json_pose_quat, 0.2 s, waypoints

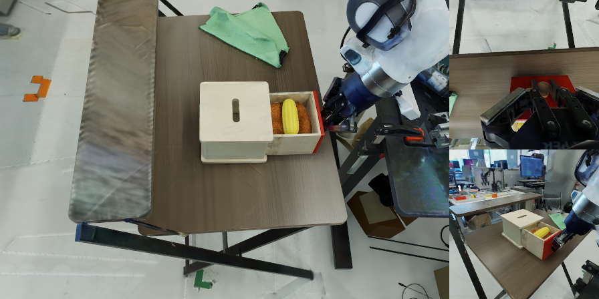R 471 118 53, 38 4 -93, -10 100 1, 24. Camera 661 558 755, 3 -45 -89, -100 -8 0
{"arm": {"position": [0.471, 0.118, 0.053], "rotation": [0.192, -0.046, 0.980, 0.013], "gripper": 0.024}}

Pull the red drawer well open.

{"arm": {"position": [0.470, 0.114, 0.055], "rotation": [0.197, -0.041, 0.979, 0.009], "gripper": 0.000}}
